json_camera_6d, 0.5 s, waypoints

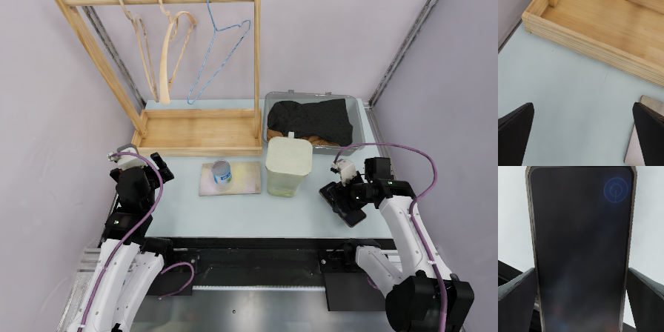R 325 127 796, -23 13 96, 85 -46 26, 76. L -316 10 740, -31 -62 72, 92 -39 6, 88. Camera 855, -2 -51 -86
{"right": {"position": [0.325, 0.127, 0.796], "rotation": [-0.475, -0.880, 0.009, 0.850, -0.456, 0.263], "gripper": 0.076}, "left": {"position": [-0.316, 0.010, 0.740], "rotation": [-0.239, -0.678, -0.695, 0.919, -0.390, 0.064], "gripper": 0.088}}

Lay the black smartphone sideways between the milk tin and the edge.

{"right": {"position": [0.309, 0.122, 0.753], "rotation": [-0.845, -0.463, -0.269, 0.291, -0.818, 0.496], "gripper": 0.061}, "left": {"position": [-0.316, 0.010, 0.740], "rotation": [-0.239, -0.677, -0.696, 0.919, -0.390, 0.063], "gripper": 0.088}}
